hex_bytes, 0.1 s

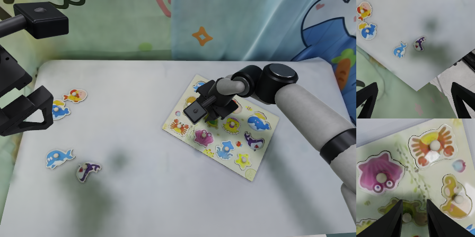R 110 567 241, -24 96 -15, -64 -4 77, 28. L -203 291 137, 3 100 -1, 75 -3 -66, 89. Camera 607, 6 93 38, 100 -6 0

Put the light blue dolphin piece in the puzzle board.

8AC8458137F1820814B06800800800800800800026
